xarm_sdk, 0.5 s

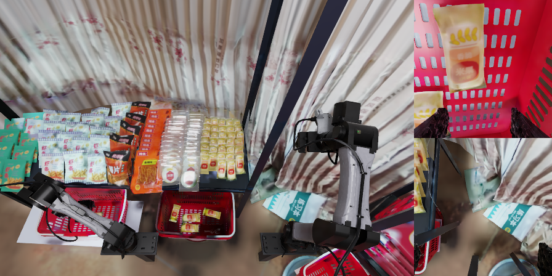R 273 -349 752, 46 1 -89, 1 -100 -1, 94. L 186 599 213, 21 -12 -97, 98 7 20, 51. Camera -154 32 1415, 56 -2 -83, 0 -100 2
right.set_servo_cartesian([272.5, -348.8, 752.1, -179.3, -27.7, 0.3])
right.set_gripper_position(850)
left.set_servo_cartesian([186.2, 598.8, 212.9, 168.1, 7.6, 92.2])
left.set_gripper_position(460)

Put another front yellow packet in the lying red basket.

right.set_servo_cartesian([272.4, -348.6, 752.3, -179.2, -27.7, 0.2])
left.set_servo_cartesian([154.5, 555.2, 341.0, 179.5, 12.0, 89.5])
left.set_gripper_position(467)
